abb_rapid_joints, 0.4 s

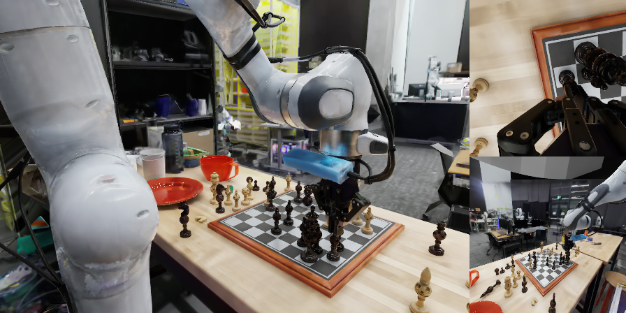R joints -10 -12 -5 -147 -1 136 -4, 419 -114 94, 0 0 -100, 18 98 0, 8. Camera -104 -389 395, 64 72 -25, 75 -67 -1
MoveAbsJ [-10.1,-12.3,-5.2,-147.4,-0.6,136.3,-4.2], vmax, fine, tool0;
g_MoveTo 8.0;

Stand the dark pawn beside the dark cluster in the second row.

MoveAbsJ [-10.1,-13.0,-5.2,-146.7,-0.7,134.8,-4.4], vmax, fine, tool0;
g_MoveTo 18.8;
